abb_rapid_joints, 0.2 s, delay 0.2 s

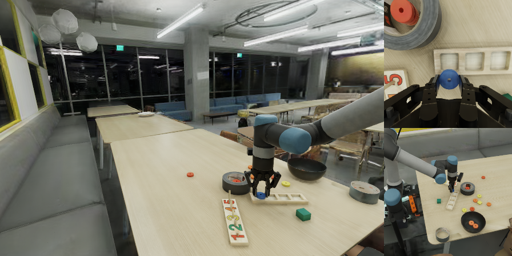R joints -207 -85 121 -126 -90 25, 465 -83 54, 0 0 -100, -78 -62 0, 34. Camera 195 563 477, 68 -69 -24, -72 -70 -3
MoveAbsJ [-206.6,-85.2,121.0,-125.7,-90.2,25.0], vmax, fine, tool0;
g_MoveTo 33.5;

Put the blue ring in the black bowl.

MoveAbsJ [-225.1,-80.3,109.3,-119.0,-90.1,20.9], vmax, fine, tool0;
g_MoveTo 0.3;
